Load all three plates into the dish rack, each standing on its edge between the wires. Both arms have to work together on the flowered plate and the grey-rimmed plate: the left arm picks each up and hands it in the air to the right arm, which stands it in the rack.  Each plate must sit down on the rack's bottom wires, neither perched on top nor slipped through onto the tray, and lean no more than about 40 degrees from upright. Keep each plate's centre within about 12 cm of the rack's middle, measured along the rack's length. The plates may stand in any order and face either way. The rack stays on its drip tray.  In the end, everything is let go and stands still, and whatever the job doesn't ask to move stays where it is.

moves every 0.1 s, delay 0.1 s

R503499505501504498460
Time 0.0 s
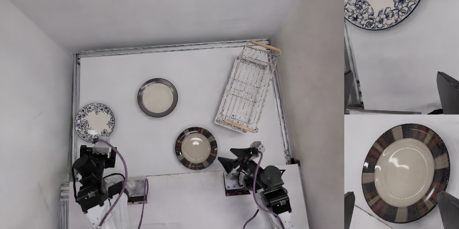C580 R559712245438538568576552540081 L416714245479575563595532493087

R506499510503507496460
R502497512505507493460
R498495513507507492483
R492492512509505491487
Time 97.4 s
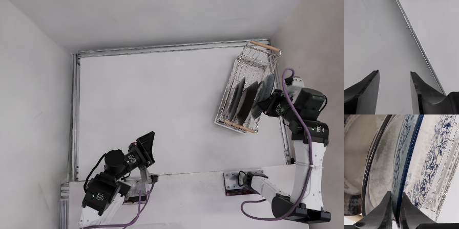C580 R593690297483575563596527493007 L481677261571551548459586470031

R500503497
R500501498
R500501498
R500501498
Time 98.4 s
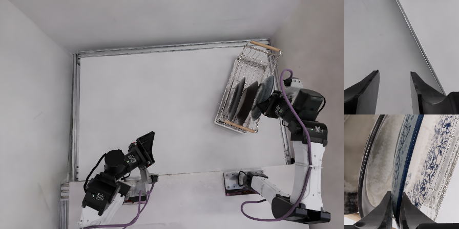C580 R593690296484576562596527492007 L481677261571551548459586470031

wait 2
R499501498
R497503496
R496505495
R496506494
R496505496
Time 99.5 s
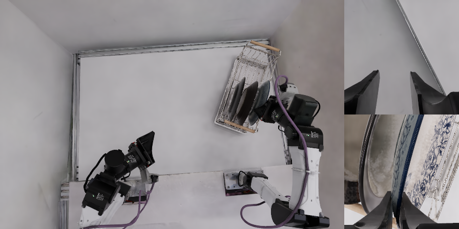C580 R590693290483578561596527492007 L481677261571551548459586470031

R499503501
R500503501
R500504500
R499505500
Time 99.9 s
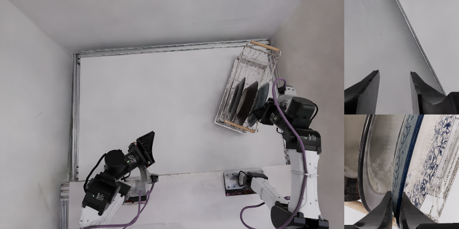C580 R589695289484577561596527492007 L481677261571551548459586470031

R499507500
R499508501
R499510501
R499511500
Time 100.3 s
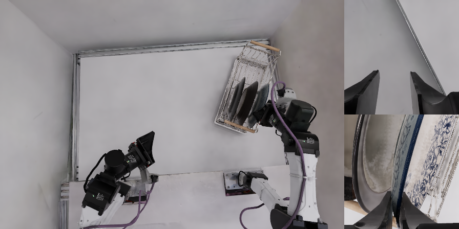C580 R590696288485577563596525491007 L481677261571551548459586470031

R499511500
R499511499
R499511499
R499513499
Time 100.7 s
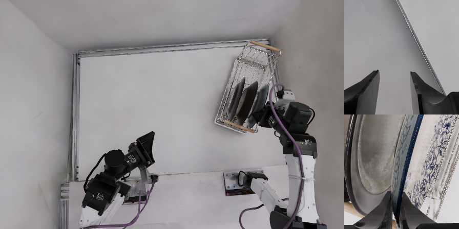C580 R590698287486575564597525492007 L481677261571551548459586470031

R499514499498499503493
R498516499498499503493
R498516499498499503493
R497516499498500503493
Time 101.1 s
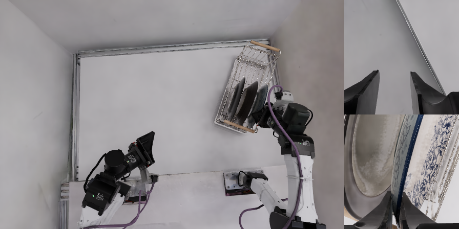C580 R590701287486575564597524493008 L481677261571551548459586470031

R497515499497500504493
R497516500497500504493
R498517500497500504493
R497517500496500504493
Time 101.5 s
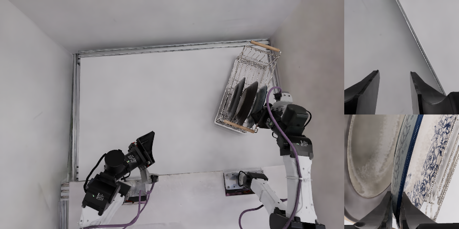C580 R590701287486574566597524494008 L481677261571551548459586470031

R497516500496500504494
R500500500500500500494
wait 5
R501501500499500500525
R500501500499500500525
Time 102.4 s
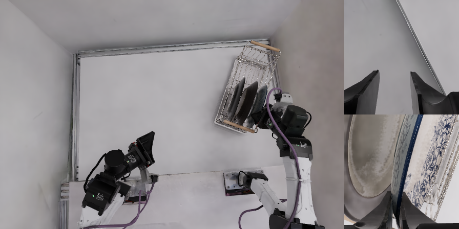C580 R590700288486573567597524494020 L481677261571551548459586470031

R500502500499500500522
R500506498497500501500
R500508497496500501500
R500508496495500501500
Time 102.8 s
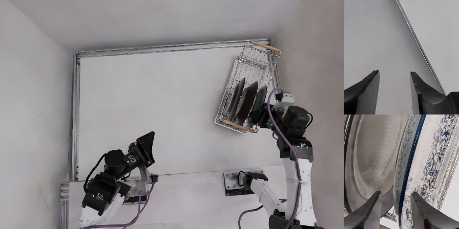C580 R590699288487571569597524495031 L481677261571551548459586470031

R499508496496500501500
R499507491494500501500
R499504486494499501500
R500496479494499501500
R500486474495500501500
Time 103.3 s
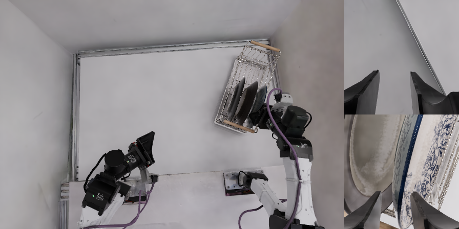C580 R590701285485575564597525493031 L481677261571551548459586470031

R501477470
R501473467
R499475464500500499500
R497479464
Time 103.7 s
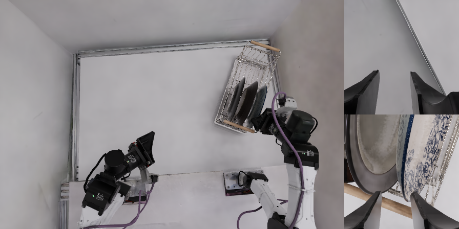C580 R590693277486575565596525492031 L481677261571551548459586470031

R495484467500500499500
R494487470
R494491477501499498500
R496493484
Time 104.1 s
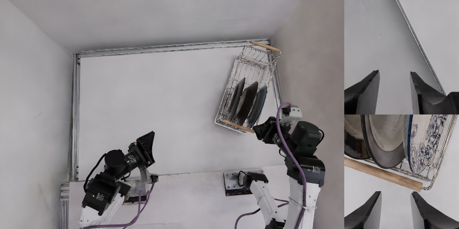C580 R588689270485574566597525493031 L481677261571551548459586470031

R497496491
R500497495
R501498497
R501497498
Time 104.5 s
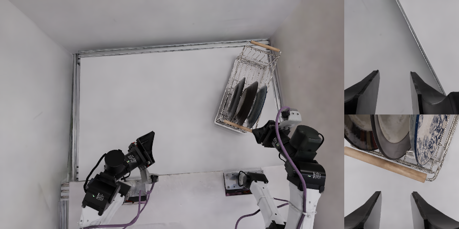C580 R587689268485574566597525494031 L481677261571551548459586470031

R502498498
R501498498
R501498498
R501498499
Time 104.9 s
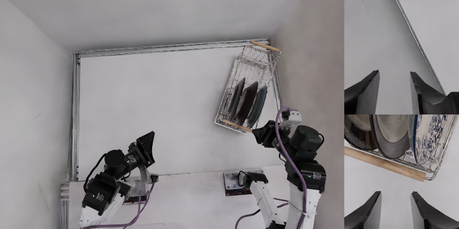C580 R587688268486574566597524494031 L481677261571551548459586470031

R501498499
hold
hold
hold
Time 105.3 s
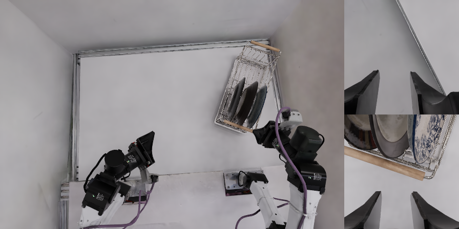C580 R588688268486574566597524493031 L481677261571551548459586470031

hold
hold
hold
hold
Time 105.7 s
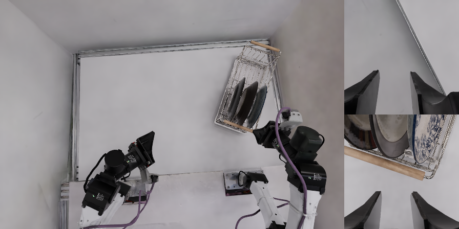C580 R588688268486574566597524493031 L481677261571551548459586470031

hold
hold
hold
hold
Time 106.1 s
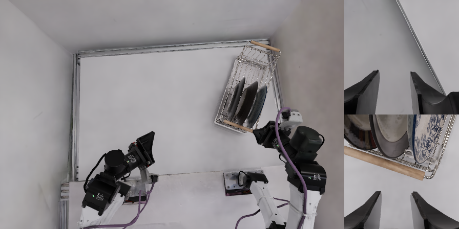C580 R588688268486574566597524493031 L481677261571551548459586470031

hold
hold
hold
hold
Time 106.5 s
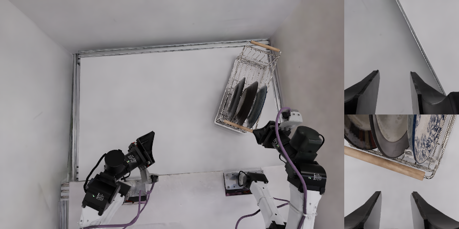C580 R588688268486574566597524493031 L481677261571551548459586470031

done
